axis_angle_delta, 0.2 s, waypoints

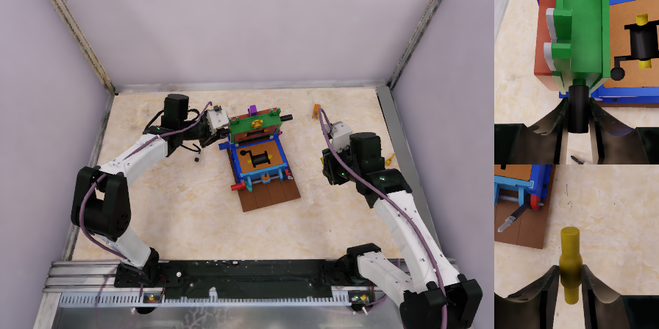R 259 -231 176, 67 30 -68, 41 -91 1, 22. L 406 81 162, 38 -81 -45, -92 -27 -29, 19. Camera -159 -17 945, 49 3 -87, 0 -100 -3

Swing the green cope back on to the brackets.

right position: -0.1 0.0 -0.1; rotation: -0.79 -0.32 -0.52 0.3; gripper: 0.0
left position: 1.5 0.5 0.5; rotation: -0.27 0.96 -0.10 21.7
